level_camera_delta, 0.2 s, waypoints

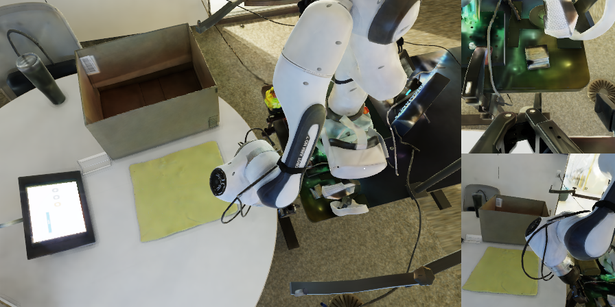R 201 901 313, 67 73 14, 21 -1 -98, 59. Camera 1062, 0 89 46, 100 0 0

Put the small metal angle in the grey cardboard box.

R535538538507489472507
